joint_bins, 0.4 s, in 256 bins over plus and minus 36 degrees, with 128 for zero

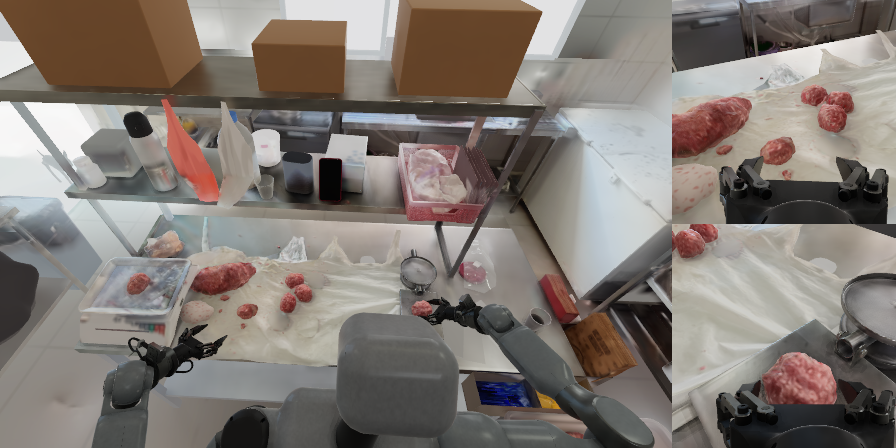R joints 22 2 -71 103 62 -21 -33, 494 -292 52, 46 55 -70, 77 -64 0, 88. L joints 133 -48 -113 -123 -53 34 49, 302 439 192, 76 -33 -56, -40 -92 -1, 83. Camera -116 35 1145, 70 2 -72, 5 -100 1

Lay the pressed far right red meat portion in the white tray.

127 129 128 127 128 129 129 255 128 128 128 128 128 128 128 239
